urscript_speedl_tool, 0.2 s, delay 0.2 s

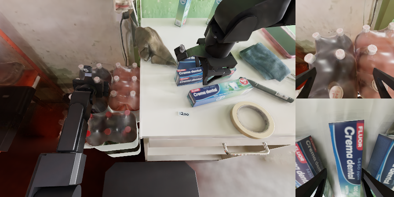R 171 308 268, 0 100 0, -12 0 99, 58. L -253 512 388, -10 53 84, 99 15 2, 99. Base. Camera 341, 1 86 51, 100 -1 0

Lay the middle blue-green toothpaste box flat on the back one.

speedl(in_tool([-0.001, 0.002, 0.001, 0.00, 0.00, 0.02]), a=5) # right
rq_move(146) # right
speedl(in_tool([0.000, 0.000, 0.000, 0.00, 0.00, 0.00]), a=5) # left
rq_move(3) # left
set_base([0.000, 0.000, 0.00])
